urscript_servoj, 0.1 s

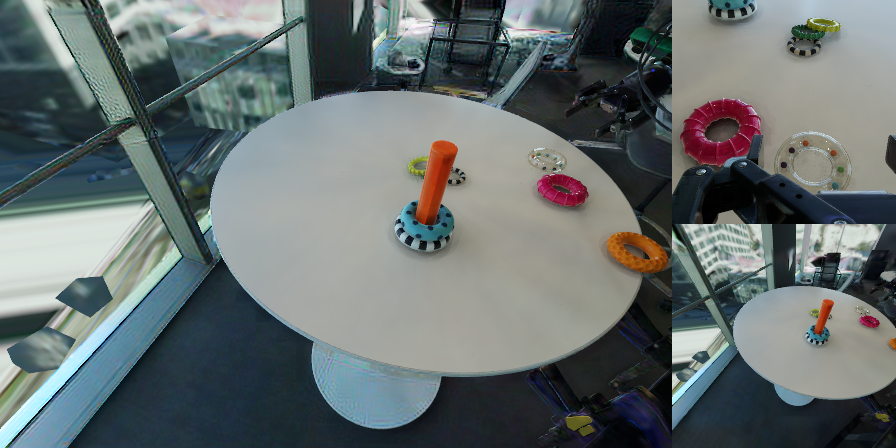R joints -41 57 -4 -67 52 85 47, 604 -283 102, 21 84 -51, 97 -25 -1, 88. Camera 274 510 465, 62 -33 -71, -48 -88 0
servoj([-0.7077, 0.9889, -0.0704, -1.1762, 0.9047, 1.4857, 0.8246])
rq_move(0)

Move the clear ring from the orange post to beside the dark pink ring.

servoj([-0.7109, 0.9996, -0.0658, -1.1615, 0.9064, 1.4826, 0.8263])
